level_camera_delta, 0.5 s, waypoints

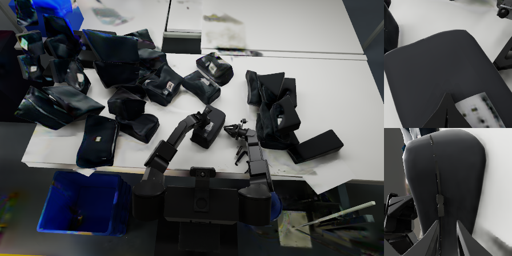R 208 1279 679, -87 21 43, 19 98 -10, 20. L 98 1236 718, 61 65 45, 57 3 -82, 0. Camera 1331, -1 88 47, 100 1 0

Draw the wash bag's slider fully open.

R492499503500499500499 L487526493495498504500
